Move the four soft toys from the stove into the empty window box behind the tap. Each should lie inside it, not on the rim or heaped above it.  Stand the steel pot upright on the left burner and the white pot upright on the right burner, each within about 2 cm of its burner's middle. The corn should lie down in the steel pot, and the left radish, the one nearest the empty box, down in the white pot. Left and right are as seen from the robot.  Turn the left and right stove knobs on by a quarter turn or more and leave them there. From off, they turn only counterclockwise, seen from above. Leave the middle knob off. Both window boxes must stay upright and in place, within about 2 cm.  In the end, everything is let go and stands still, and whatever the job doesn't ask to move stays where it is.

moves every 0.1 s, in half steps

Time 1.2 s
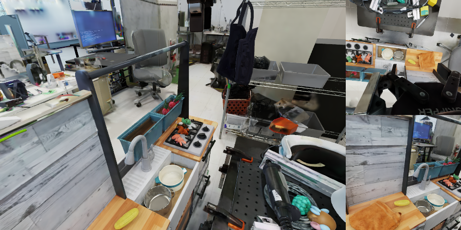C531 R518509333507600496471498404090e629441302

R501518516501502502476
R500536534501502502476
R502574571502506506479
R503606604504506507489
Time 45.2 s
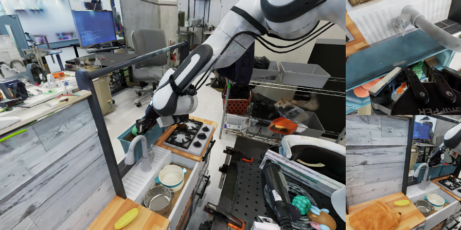C531 R466622407450587503442469424034e576497367

R502498499499500498509
hold
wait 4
R503498497
R503498497
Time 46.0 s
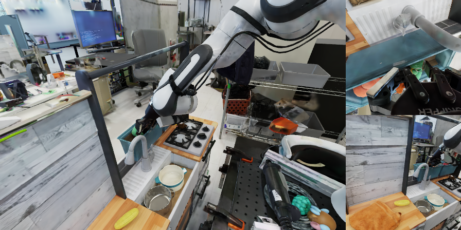C531 R466622407450587503442470424039e576497366

R509478495
R515458493
R534424493498500501527
R554396493498500501527
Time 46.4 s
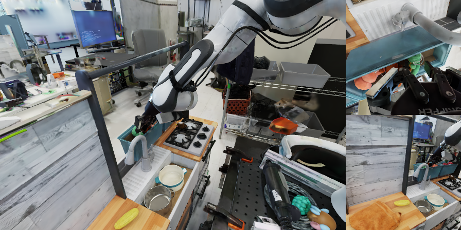C531 R466618408450587504442470424041e576494366

R594412524497500499524
R625436554496500499514
R647474582
R651500596
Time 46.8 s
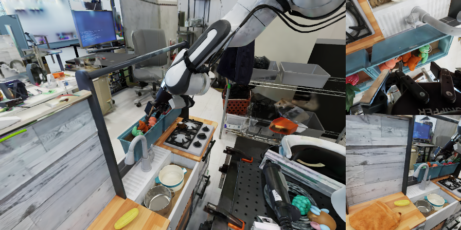C531 R482607419451587504440470426066e589484369

R641518603498494501500
R626524602499494503500
R604534605501500497500
R589542610505506490500
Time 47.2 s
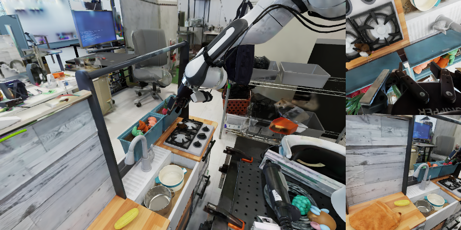C531 R505611436455589504438472427066e601484375

R566552611509514482500
R551558612511518475500
R533558601510522473500
R521558590508520474500
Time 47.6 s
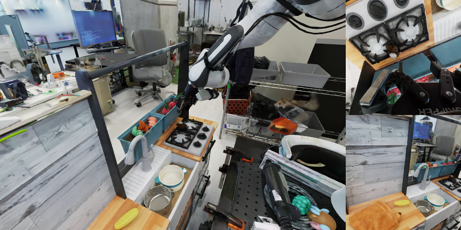C531 R517617452469594512428485432066e597487375

R512554576506518479500
R512552568505514484500
R509548552504510488500
R505544541504508492500
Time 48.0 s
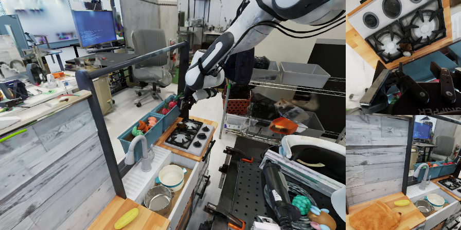C531 R521621461479596517422494438066e590492373

R498538526
R494532513
R491528505
R492526501
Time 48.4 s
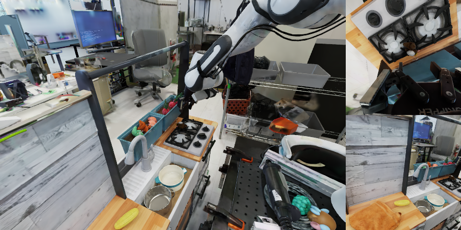C531 R521622463481596518421496439066e588494374

R492524501
R491524499
R491522499
R492516501
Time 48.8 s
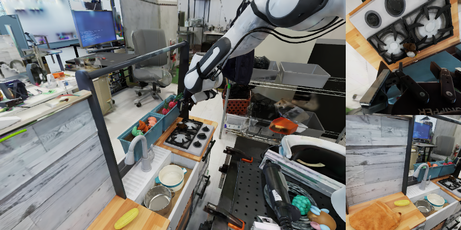C531 R521624463481597518421496439066e588495374

R494508500
R494500502
R496496501
R498494501
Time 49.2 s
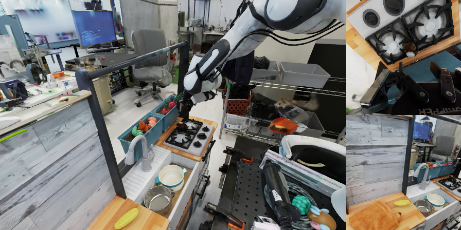C531 R520625464481597518421496439066e588497375

R501496497
R503498497
R503498497
R503498497
R503498497
R503500497
R503500497
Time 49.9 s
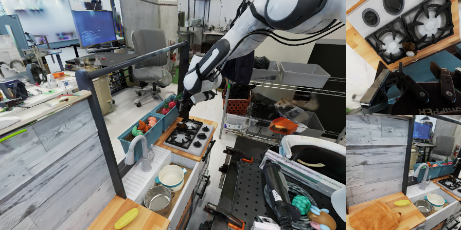C531 R520625464481596518421495439066e588497375

R503500497
R503500497
R503500497
R503498497
R501498497
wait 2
R500496500
R500510500503480497495
R501526502508458493495
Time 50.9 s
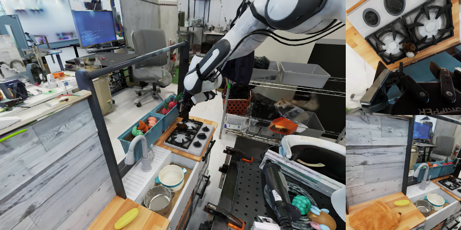C531 R520626463481597518424497435062e588497375

R501544504512438492500
R501560508514426491500
R497572511514420491500
R494576519516416491500
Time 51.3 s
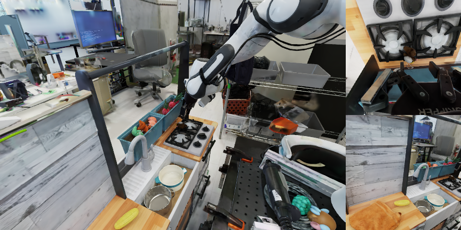C531 R521630461480597516448504415061e591500377

R485580526513440494500
R481582532508466498500
R477580533504486501500
R475576531504494501500
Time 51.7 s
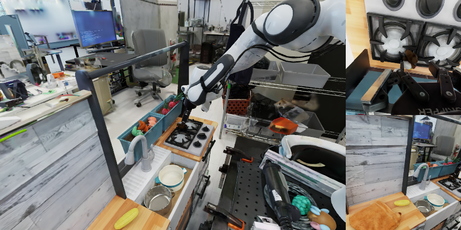C531 R521641462479597515471508405061e593510380

R476566531
R478558530
R482546527
R485538524
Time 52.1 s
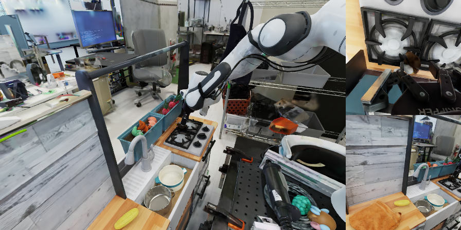C531 R519647464478596515472509404061e592517381

R490530520
R492522520
R493518517
R494516515
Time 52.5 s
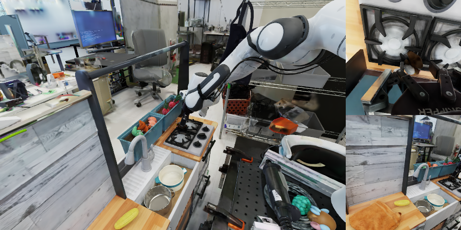C531 R518648465478596516472509405061e591519381

R496518512
R496518512
R497516511
R497508516
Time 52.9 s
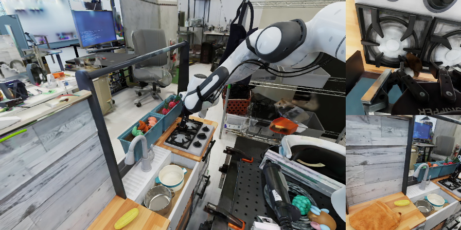C531 R518650464478596515472509404061e591521381

R499498517
R501492515
R501492508
R501494502
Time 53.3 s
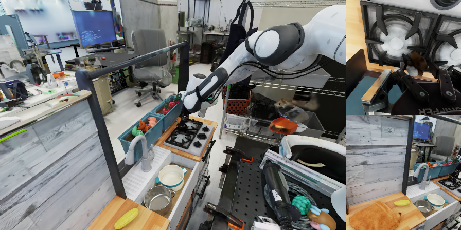C531 R517650466479596517472510405061e590523380

R501498497
R503500495
R503500495
R503500495
R501500496
R500500494
R500500494
R501500496
R501498496
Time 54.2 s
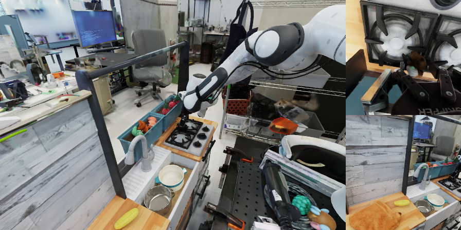C531 R517650466479596516472510405061e590523380

R501498497
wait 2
R502496499
R502496499500500500460
R502496499500500500460
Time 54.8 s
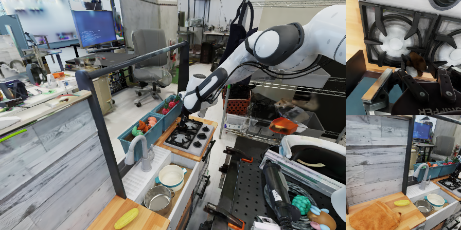C531 R517650466479596516472510405052e590523380

R502496499500500500460
R502496499500500500460
R500496500500500500463
R500498500500500500468
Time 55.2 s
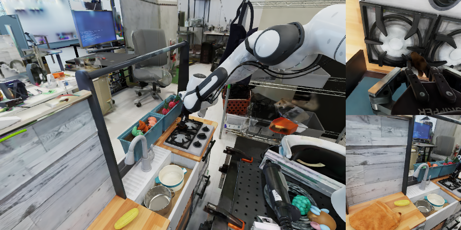C531 R517650466479596516472510405032e590523380

R500498500500500500468
R500500500500500500468
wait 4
R500478494
R503456489
R503410476
R505370465
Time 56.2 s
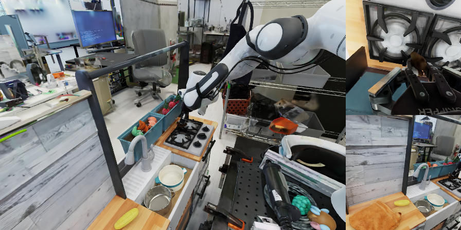C531 R517644465479596516473510404032e590516380

R505344450
R504332436
R489340409
R474352389
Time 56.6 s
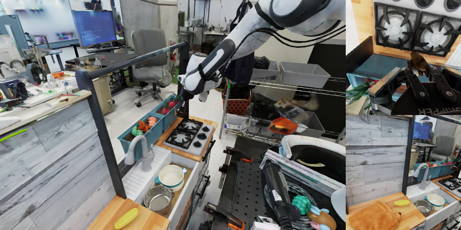C531 R515621459479596517473511404032e591495375

R445384364
R424412352
R400440350495504504490
R387456354496504506490
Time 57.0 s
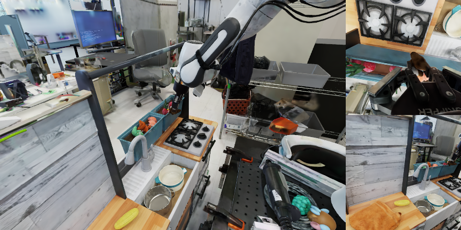C531 R504608438479597514473508404032e589480366

R377468370489508516490
R370476380481512525490
R363480389475516531490
R357484397473516532490
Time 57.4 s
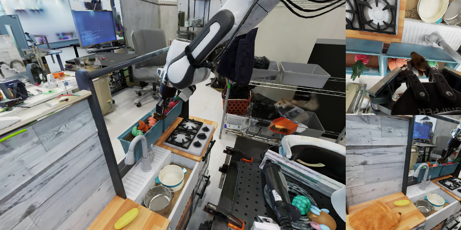C531 R488605420472596507470499405031e585477361

R351488404471516535490
R344494408469516535490
R357522429475516531490
R372546449480514528490
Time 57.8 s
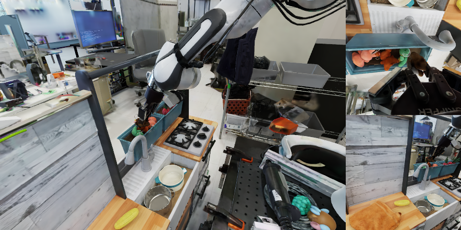C531 R471603402459591496466481408031e582480362

R401572480486512521490
R422590498490510516490
R436588510496508512490
R442578517497508509490
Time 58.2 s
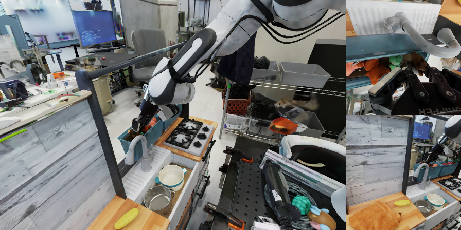C531 R463615397454589492465473410031e577491365

R448558521501506508490
R452542522502504508490
R459526522502502508490
R463514523504502507490
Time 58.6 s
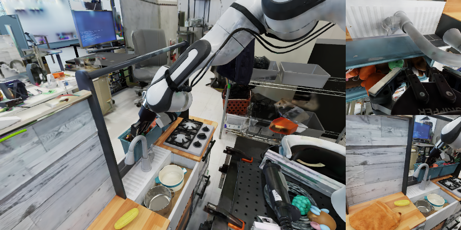C531 R461621397453588491464472411031e575497366

R465506522504502507490
R467504521504502505490
R468504519504502505490
R470504518504502505490
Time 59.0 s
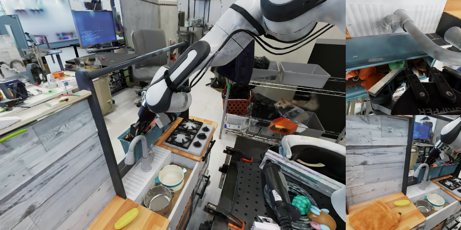C531 R460621397453588492464472411031e575498366

R472504518504502505490
R478502518
R486500515
R493498511
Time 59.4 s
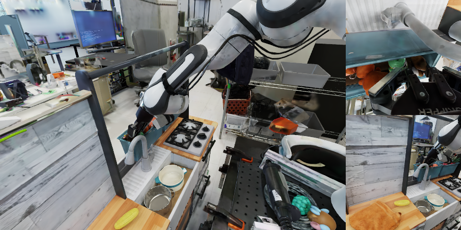C531 R457622399451587493464473411031e573501366

R500496506
R503496501
R504496499
R504496499
R504496499
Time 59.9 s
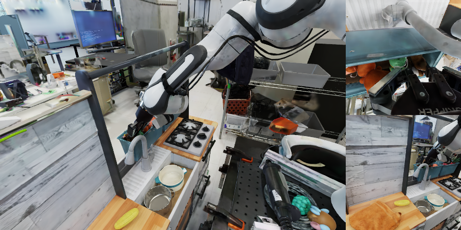C531 R457622400451587494464473411031e573501366

R504496499
R504496499
R504496499
R504496499
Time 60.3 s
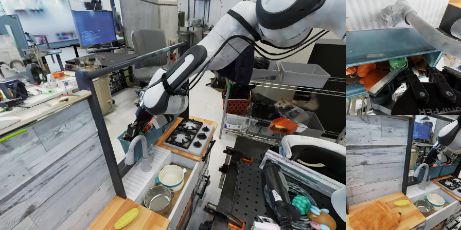C531 R456622400451587494463473411031e573501366

R504496499
R504496499
R504496499
R504496499
R505498496
R505498496
R505500496
R505500496
R505500496
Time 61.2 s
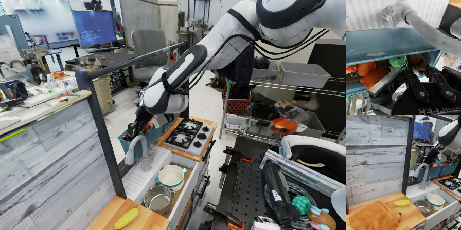C531 R457622400451587494463473411031e573501366

R503500497
hold
hold
hold
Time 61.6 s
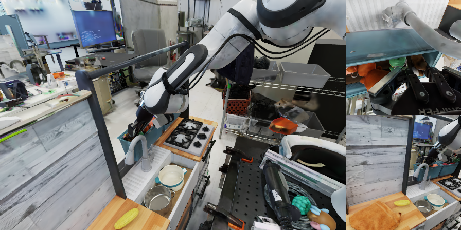C531 R457622399451587494463473411031e574501366

hold
R500500500500500500517
R500502500500500500517
R500500500500500500517
